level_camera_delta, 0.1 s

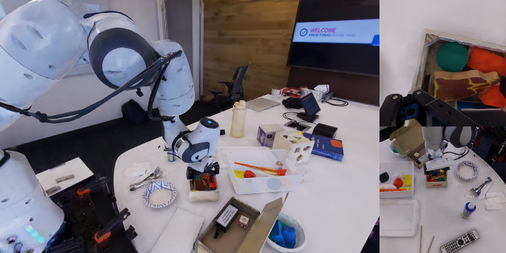R 47 622 654, -6 98 20, 97 1 24, 87. Camera 670, -1 46 89, 100 1 0

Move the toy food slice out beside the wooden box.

R505507503500500498501
